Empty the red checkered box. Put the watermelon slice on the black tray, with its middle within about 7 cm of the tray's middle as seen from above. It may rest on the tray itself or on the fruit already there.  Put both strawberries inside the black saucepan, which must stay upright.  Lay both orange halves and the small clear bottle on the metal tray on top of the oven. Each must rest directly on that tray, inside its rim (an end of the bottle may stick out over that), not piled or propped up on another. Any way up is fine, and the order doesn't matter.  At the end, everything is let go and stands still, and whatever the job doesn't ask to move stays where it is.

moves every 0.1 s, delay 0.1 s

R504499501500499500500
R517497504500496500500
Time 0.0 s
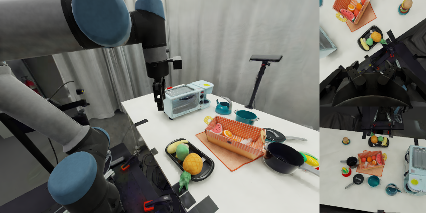C529 R497554349502600501491501400085

R535495508500492500500
R555495513500488500500
R571498517499484501500
R585505520499481501500
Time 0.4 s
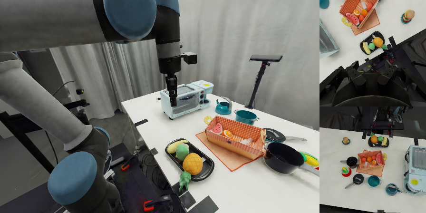C529 R515552353502600501504501400085

R594514523499479501500
R601524525500477501500
R604535526499477501500
R602546526499477501500
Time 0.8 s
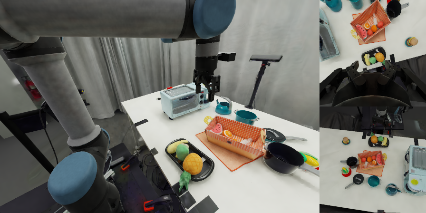C529 R550559362501600501531500405085

R595555525499478501500
R585560523500479501500
R573560521500481501500
R558556517500484501500
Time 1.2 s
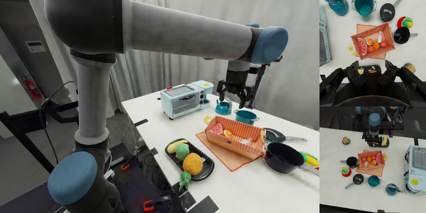C529 R582579371501600500554500416085

R542545514500488501500
R525530508500493500500
R510515505500497500500
R501506502
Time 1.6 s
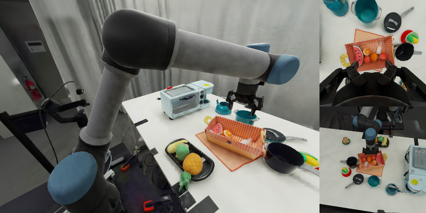C529 R594591375501600500563500422085

R499503501
R499503501
R499502501
hold
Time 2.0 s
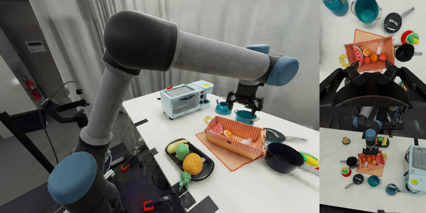C529 R594591375501600500563500423085

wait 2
R500509501502501502500
R499529504508503507500
R498553507517506512500
R497568509523509516500
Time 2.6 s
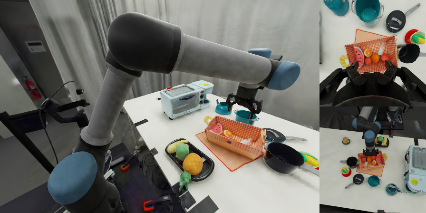C529 R593600377493599509561511421085

R498568508525511516500
R499556507522511515500
R499537503516508510500
R500517500508504505500
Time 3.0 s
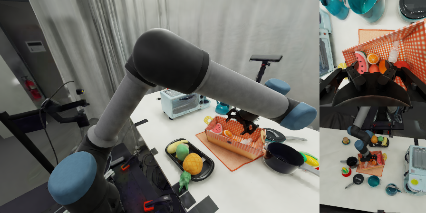C529 R593620380478590537546543422085

R500505498
R500501498
R500501498
R500501498
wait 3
R500504501
R499508502499501499500
R498512504
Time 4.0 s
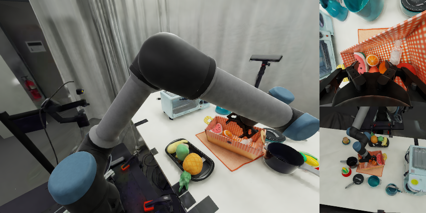C529 R593623380478589539544545423085

R496512505
R496511506
R496512506
R497512507
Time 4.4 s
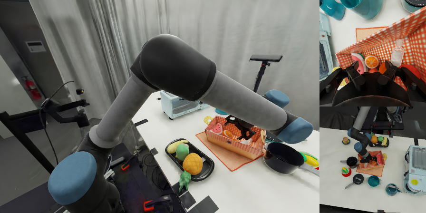C529 R592627381479590539544544422085

R496512507
R496510507
R496509506
R498507505
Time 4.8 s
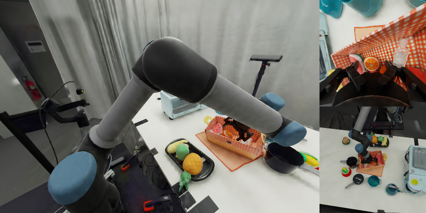C529 R591630383479590539544544422085

R498505504
R498503503500500500460
R498501503500500500460
R499501502500500500460
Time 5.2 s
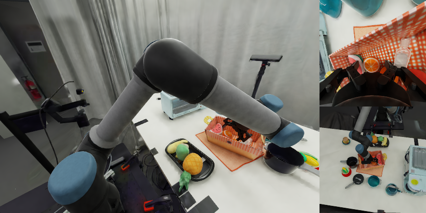C529 R591632383479590539544544422069

R499500502500499500460
R499500502500499500460
R499500502500499500460
R500500501500500500460
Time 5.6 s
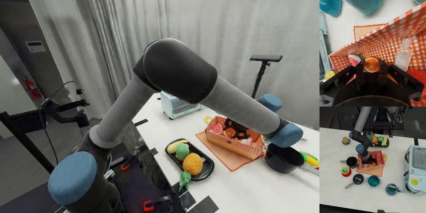C529 R590632384479590539544544422045

R500500501500500500460
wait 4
R504478492
R509456484
R507438488499501500490
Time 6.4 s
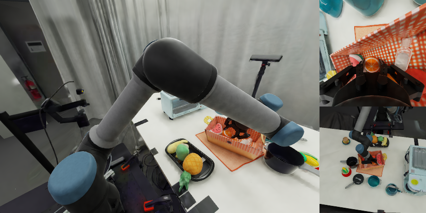C529 R591626382478590539544545422045

R502437499498501499490
R490443520497502498490
R483450535497501497490
R477457546497502498490
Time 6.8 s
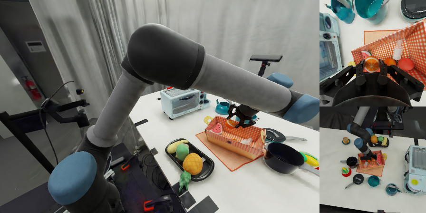C529 R589607386480591536543542420045

R477459547498501498490
R476459547498502498490
R476458548498501498490
R476458548497502498490
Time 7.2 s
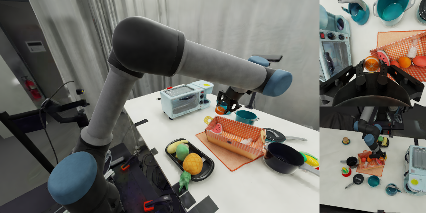C529 R580594404482592534543539418045

R476458548497501498490
R476458547497502498490
R476458547498501498490
R485471530
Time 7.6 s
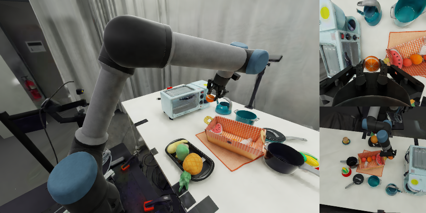C529 R571581421483594531542535416045

R493484513
R499494499
R500494499
R500494499
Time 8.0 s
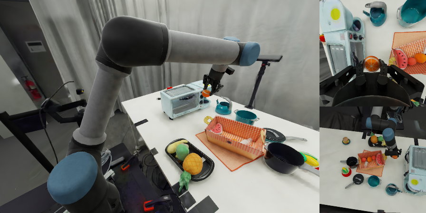C529 R569578424484594531542535416045

R500496499
hold
hold
hold
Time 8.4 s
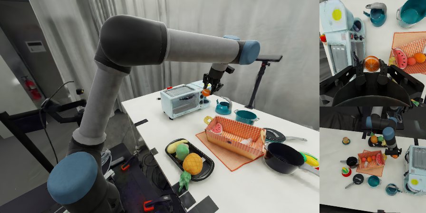C529 R569577424485594531542534416045

hold
R499500508499501500490
R495500531498501500490
R486500563496501499490
R474502592495501499490
R460504608494502498490
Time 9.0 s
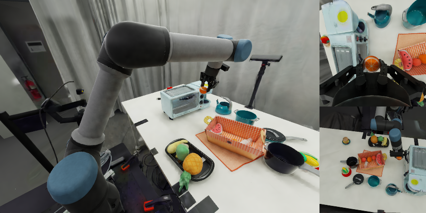C529 R564575442487595527541531414045

R449507612495502498490
R443509604495502498490
R446509584497502499490
R461508555
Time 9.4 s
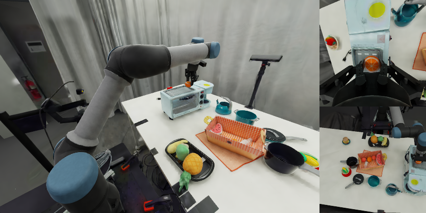C529 R545576479490597523540525412045

R480507525
R494507508
R499506501
R499506501
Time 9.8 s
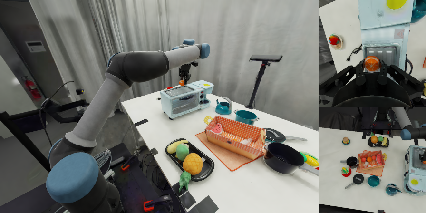C529 R540577485491597523539525411045

R499506501
R499506501
R499504501
R499502501
hold
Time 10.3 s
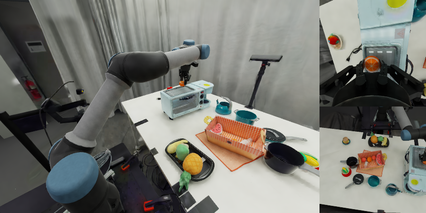C529 R540578485490597522539524411045

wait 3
R501505499499500499490
R501509499
R501513499
R500513499
R500512499
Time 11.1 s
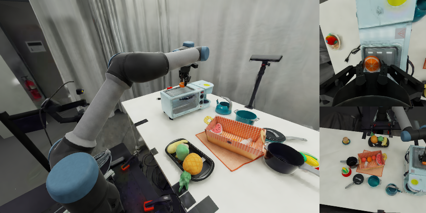C529 R540582485491597521539523411045

R500510499
R500505500
R500504500
R500502500500500500521
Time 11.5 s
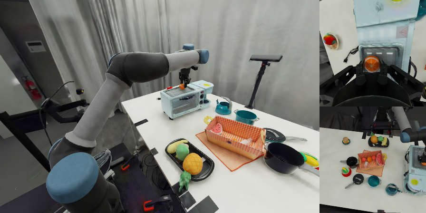C529 R540584485491597521539523411045

R501501499500500500521
R500500499500500500521
R500500499500500500515
R501498499
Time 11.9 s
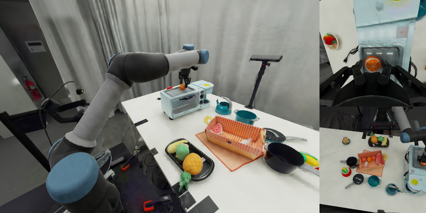C529 R540585484491597521539523411065

R501494499
R502479496
R504464492499501500500
R507458484497503499500
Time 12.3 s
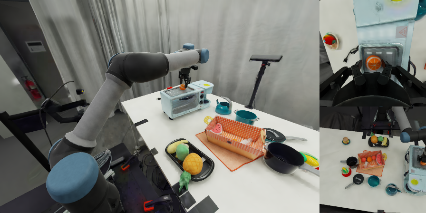C529 R540580483491597521539523411066

R510462478494505498500
R512468470491506497500
R515467467489507497500
R510478476493505498500
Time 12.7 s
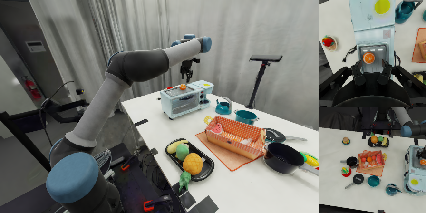C529 R544569474494599511534512407066

R506487489497503499500
R501497498
R502496499
R501498499
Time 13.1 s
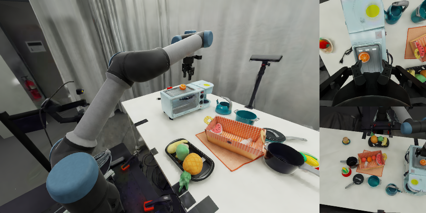C529 R545567472495600508532509406066

R501497499
R501497499
R501497499
R500498500
R500499500
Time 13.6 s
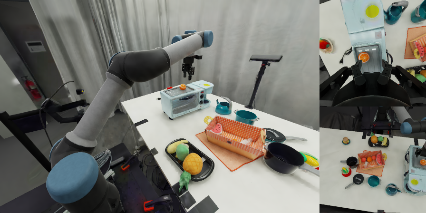C529 R546566472495600508532509406066

hold
R506503495
R522514480498502498500
R544530457495504497500
R563546431492506496500
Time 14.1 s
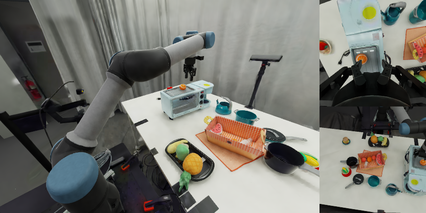C529 R553570466497600506529507405066

R572557408490507496500
R572565388489508496500
R564568374488509496500
R538544416492506498500
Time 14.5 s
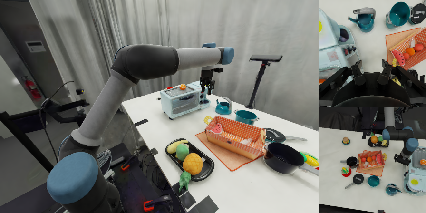C529 R579593429502600493520493402066

R528542413491506498500
R521544404491506499500
R519558373488507499500
R507546391490506500500
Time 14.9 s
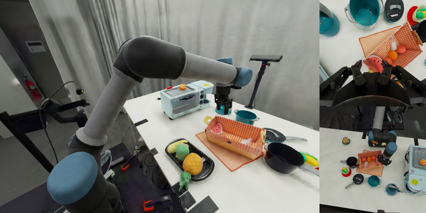C529 R589610393503598481511481403066

R499534416492505500500
R497521447495503501500
R498509476
R499502494
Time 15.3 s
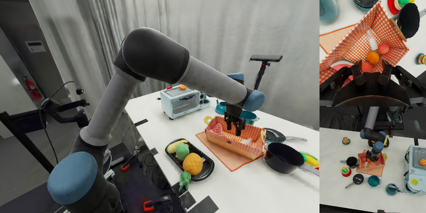C529 R589619370502596473507473404066

hold
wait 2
R500506499
R500511497
R500515496
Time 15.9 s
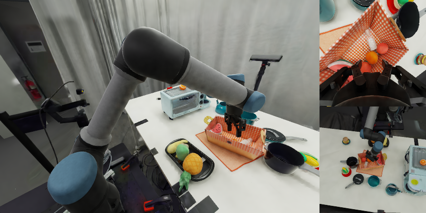C529 R589620370502596473507473404066

R500516495
R500518495
R500519495
R499520495
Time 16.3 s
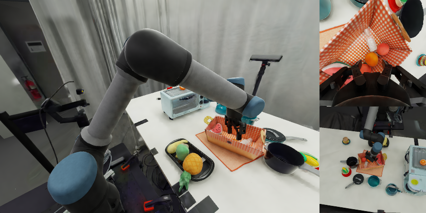C529 R589624368503596474507473404066

R499519496
R499520495
R499520495
R499518495
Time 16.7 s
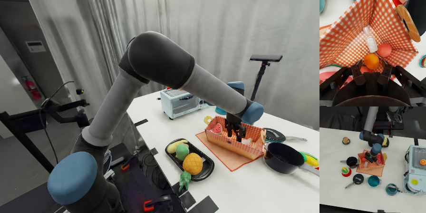C529 R590629367503596474507473404066

R499515497
R499511498
R499510498
R498507498499500500460
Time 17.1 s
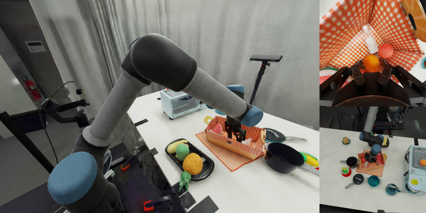C529 R590632366503596474507473404066

R498507499499500500460
R498505499499500501460
R499504500500500501460
R499504500500500501460
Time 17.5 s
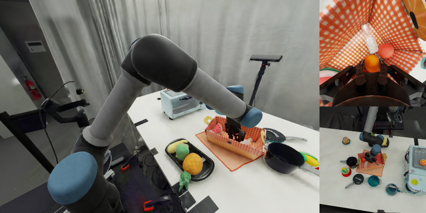C529 R589633366502596473507473404045

R499504500500500500460
R500502500500500500460
hold
hold
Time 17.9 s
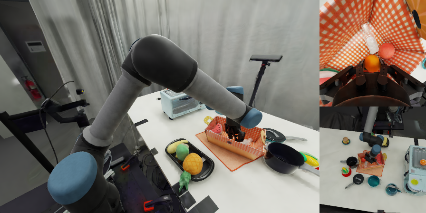C529 R589633366503596473507473404045

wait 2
R499478506
R499455511
R496437518501499500490
R494436520503497500490
R485443530504496500490
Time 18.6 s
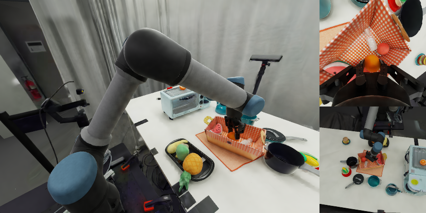C529 R588617370502596474509474404045

R478449537504495500490
R472456545504496500490
R471457546504495500490
R471458547504496500490
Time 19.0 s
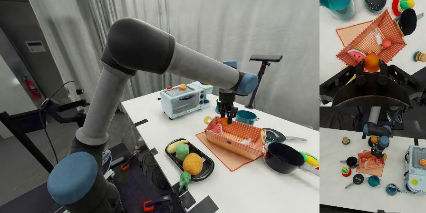C529 R578602384502598479514479403045

R470457546504495500490
R470457546504496499490
R469457546504496499490
R469457546504496500490
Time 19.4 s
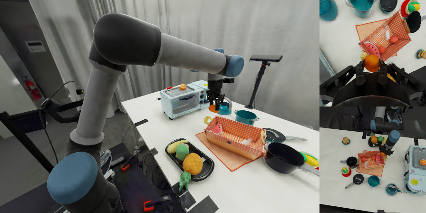C529 R567589400502598483520483404045

R469457546504496500490
R481471529503497500490
R491484513
R499494501
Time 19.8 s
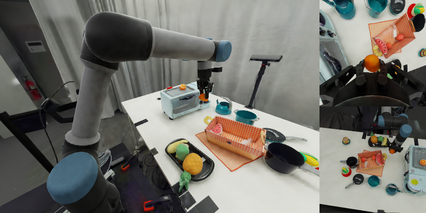C529 R560580411501599486524486404045

R499494501
R499494501
R499494500
R500496500
